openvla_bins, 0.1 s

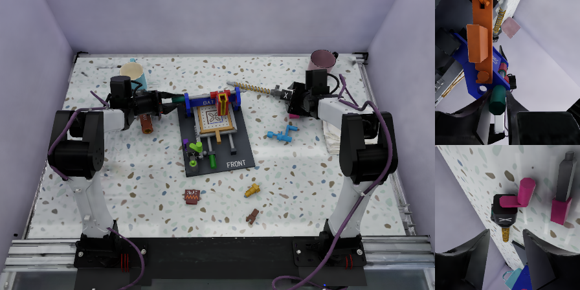R 250 -165 1105, 1 -21 98, -18 96 21, 50. L -121 -146 1029, 81 -26 53, -10 -95 -30, 18. Camera 949, 0 -48 -88

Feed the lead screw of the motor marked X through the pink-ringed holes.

128 128 128 128 128 128 148 128 128 128 128 128 128 0
